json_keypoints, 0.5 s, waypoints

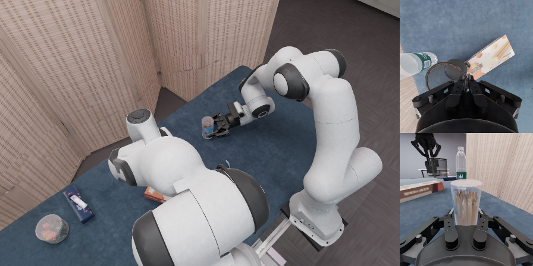R 538 -139 46, 31 92 -26, 95 -32 0, 51. L 443 187 164, -3 1 -100, -100 0 3, 5. Camera -26 308 1091, 45 -32 -83, -58 -81 0
{"right": {"points": [500.8, -248.6, 76.7, 503.7, -127.3, 45.7, 571.4, -149.9, 45.8]}, "left": {"points": [446.6, 185.4, 284.4, 430.6, 186.7, 164.9, 455.5, 186.7, 164.1]}}

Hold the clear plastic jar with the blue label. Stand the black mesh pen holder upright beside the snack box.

{"right": {"points": [500.9, -248.7, 76.7, 523.0, -133.8, 45.8, 552.7, -143.7, 45.8]}, "left": {"points": [377.3, 62.8, 279.2, 367.3, 63.5, 159.2, 387.4, 63.5, 159.2]}}
